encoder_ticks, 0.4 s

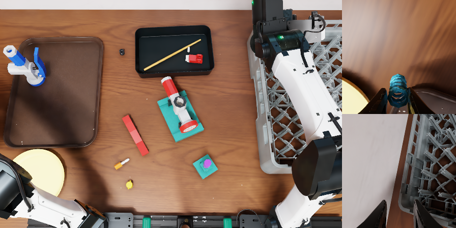R joints 13 109 98 -36 44 87, 504 -266 261, 62 -57 -53, -73 -19 -65, 24. L joints 52 111 82 -53 -11 -61, 210 584 85, -8 24 -97, 92 40 2, 18. Camera 29 38 898, 34 1 -94, 1 -100 0
2194,3284,3160,1636,2546,3038,24,2638,3311,2977,1441,1917,1358,18

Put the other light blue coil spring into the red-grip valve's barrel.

2194,3284,3160,1636,2546,3038,24,2556,3188,2902,1402,1918,1389,11
